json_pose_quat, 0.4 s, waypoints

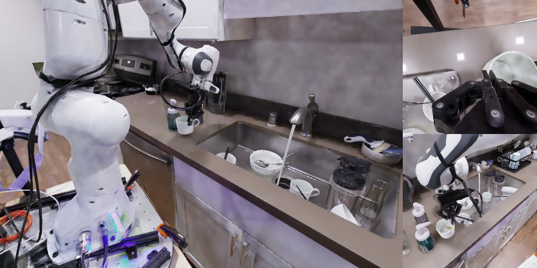R 440 228 87, -34 6 -94, -1 100 7, 6. Camera -22 -492 468, 53 71 -46, 80 -60 -1
{"arm": {"position": [0.440, 0.228, 0.087], "rotation": [0.174, 0.013, -0.984, -0.031], "gripper": 0.006}}

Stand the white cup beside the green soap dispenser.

{"arm": {"position": [0.433, 0.242, 0.066], "rotation": [0.177, 0.002, -0.983, -0.042], "gripper": 0.000}}
